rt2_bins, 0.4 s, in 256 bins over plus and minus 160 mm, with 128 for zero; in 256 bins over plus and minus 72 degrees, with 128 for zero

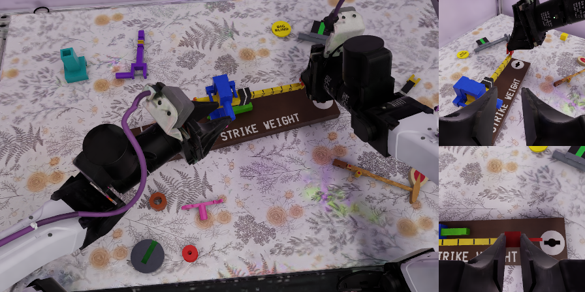R 401 -186 152, 85 23 -47, 20 -97 -11, 16. L 275 3 244, 56 -83 5, -83 -56 0, 26. Camera -47 19 813, 42 -2 -91, -7 -100 -1

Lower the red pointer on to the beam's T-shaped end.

0 128 128 125 128 128 128 255 128 128 128 128 128 128 175
